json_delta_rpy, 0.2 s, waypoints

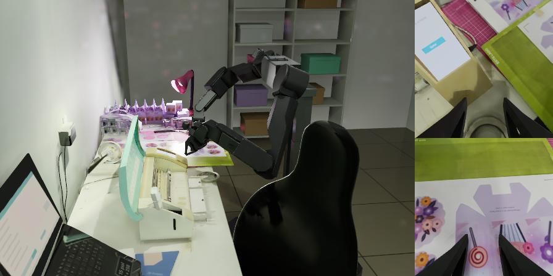R 368 -216 20, 10 72 -68, 100 -8 6, 38. L 422 81 114, 47 -37 -80, -61 -79 1, 45. Camera 502 1789 805, -9 -94 -34, -100 9 0

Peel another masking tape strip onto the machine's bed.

{"right": {"position": {"x": -5.9, "y": -7.9, "z": -11.0}, "rotation": {"roll": -1.5, "pitch": 1.0, "yaw": -0.4}}, "left": {"position": {"x": 8.0, "y": -18.6, "z": 1.9}, "rotation": {"roll": 0.1, "pitch": -1.0, "yaw": -3.2}}}
